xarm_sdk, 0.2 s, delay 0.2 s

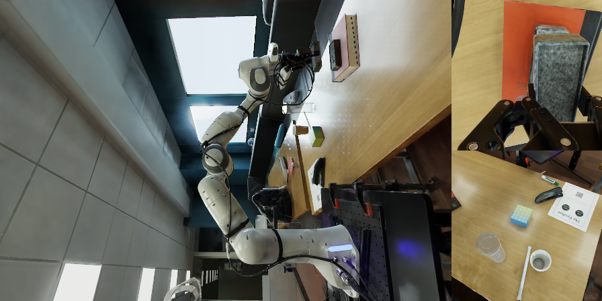R 782 83 155, 16 -1 -99, -4 100 -1, 49. Camera 207 -832 514, 16 99 4, 0 4 -100
arm.set_servo_cartesian([781.9, 83.0, 155.4, -179.2, 9.1, -177.4])
arm.set_gripper_position(475)

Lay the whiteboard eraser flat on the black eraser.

arm.set_servo_cartesian([794.1, 85.4, 133.8, -179.7, 8.2, -181.6])
arm.set_gripper_position(83)
